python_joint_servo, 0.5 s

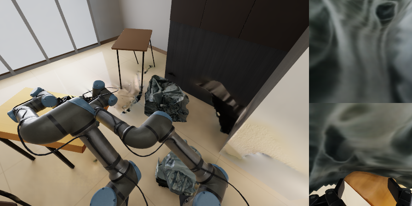R joints -35 -154 -30 -74 104 -70, 586 492 654, -8 33 -94, 81 57 13, 88. L joints -35 -129 -71 -85 70 130, 567 638 654, 13 -43 -89, -96 -29 0, 88. Camera -93 23 1515, 70 0 -72, 3 -100 3
right.servo_j([-0.608, -2.687, -0.525, -1.289, 1.809, -1.217])
right.gripper.move(0.088)
left.servo_j([-0.614, -2.251, -1.247, -1.487, 1.214, 2.272])
left.gripper.move(0.088)

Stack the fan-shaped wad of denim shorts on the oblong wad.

right.servo_j([-0.601, -2.687, -0.505, -1.301, 1.813, -1.215])
left.servo_j([-0.621, -2.241, -1.249, -1.493, 1.210, 2.270])
